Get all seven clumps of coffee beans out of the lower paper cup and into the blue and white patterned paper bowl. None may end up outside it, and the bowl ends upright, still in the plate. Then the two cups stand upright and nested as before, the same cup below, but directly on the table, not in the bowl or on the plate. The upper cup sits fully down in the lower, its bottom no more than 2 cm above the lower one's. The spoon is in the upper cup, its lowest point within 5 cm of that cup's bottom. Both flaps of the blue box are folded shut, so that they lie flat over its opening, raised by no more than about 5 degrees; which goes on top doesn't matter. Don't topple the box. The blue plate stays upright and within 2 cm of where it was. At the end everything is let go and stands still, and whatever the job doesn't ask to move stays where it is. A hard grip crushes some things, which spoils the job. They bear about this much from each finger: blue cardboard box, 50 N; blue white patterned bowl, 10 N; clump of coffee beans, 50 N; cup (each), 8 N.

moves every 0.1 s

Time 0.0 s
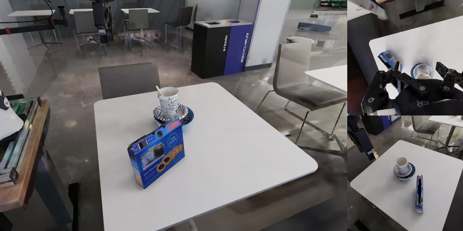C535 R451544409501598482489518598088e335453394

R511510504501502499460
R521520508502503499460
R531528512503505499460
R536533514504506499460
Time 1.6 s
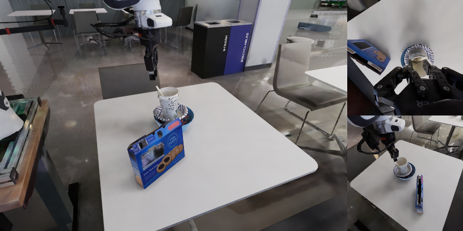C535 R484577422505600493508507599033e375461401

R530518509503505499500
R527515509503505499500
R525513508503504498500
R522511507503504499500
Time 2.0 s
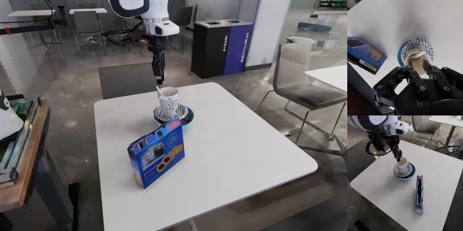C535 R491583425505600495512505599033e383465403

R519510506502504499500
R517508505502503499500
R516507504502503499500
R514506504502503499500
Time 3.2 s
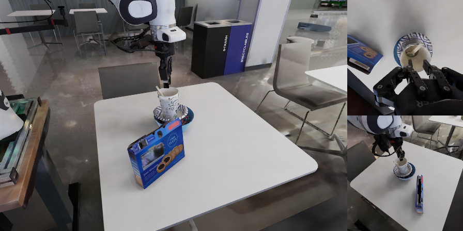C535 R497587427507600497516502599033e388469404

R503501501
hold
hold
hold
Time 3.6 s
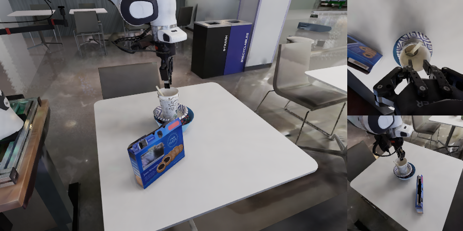C535 R498587427507600497517502599033e389469404

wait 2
R499507499
R498513499
R497517499
R496518499
R495516499
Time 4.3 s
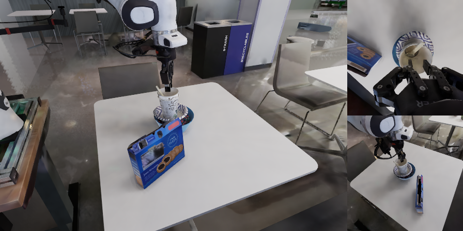C535 R498592427507600497517502599033e391471405

R495513499
R494511499
R497509500
R499508500
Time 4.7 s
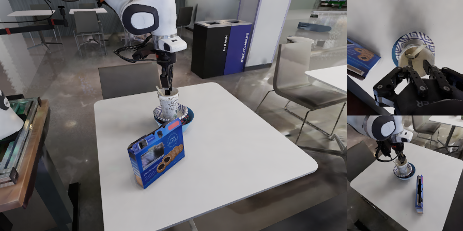C535 R498595427506600497517502599033e392472405

R499506500
R499504500
R499502500
hold
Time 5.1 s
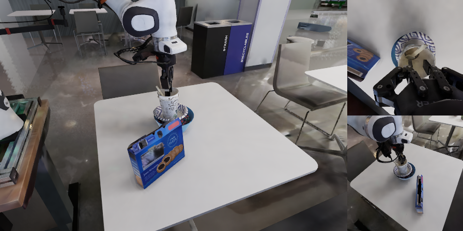C535 R498596427506600497517502599033e393472405

hold
hold
R499500500500499500519
R499500500500499500519
R499500499500499500516
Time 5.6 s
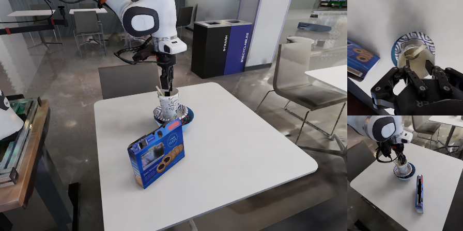C535 R498596427507600497517502599048e393472405

R499500499500499500507
hold
hold
hold
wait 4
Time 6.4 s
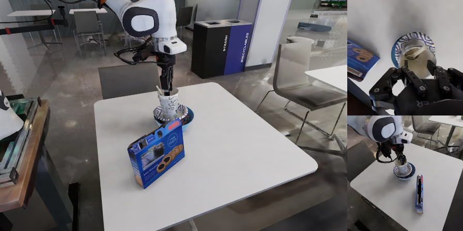C535 R498596427507600497516502599052e393472405

R499508499
R498516499501500500500
R500519498
R504520498
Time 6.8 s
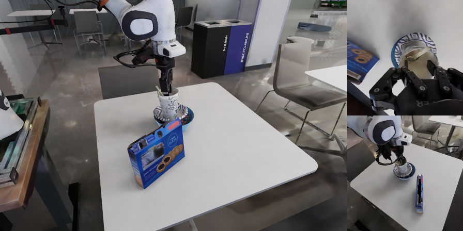C535 R498599427507600497516501599052e393473405

R505515499
R505513500
R501500501
R497487501
R497474502
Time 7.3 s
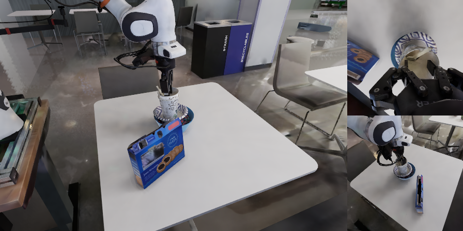C535 R498599427508600498516501599052e393473405

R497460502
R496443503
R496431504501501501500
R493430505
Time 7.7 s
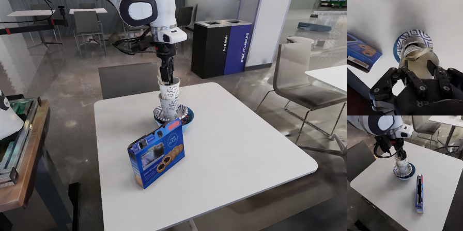C535 R499588426509600497516501599052e389469404

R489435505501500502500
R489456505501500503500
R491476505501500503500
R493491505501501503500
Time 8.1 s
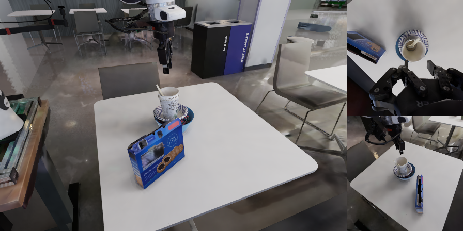C535 R497571426510599497516502599052e381464403

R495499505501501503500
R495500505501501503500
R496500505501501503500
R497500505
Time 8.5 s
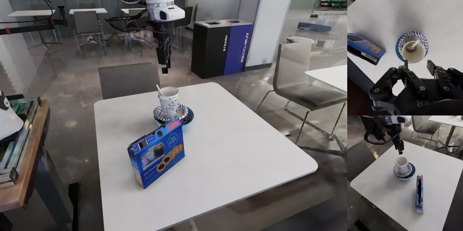C535 R496572427508600497516502599052e381464403

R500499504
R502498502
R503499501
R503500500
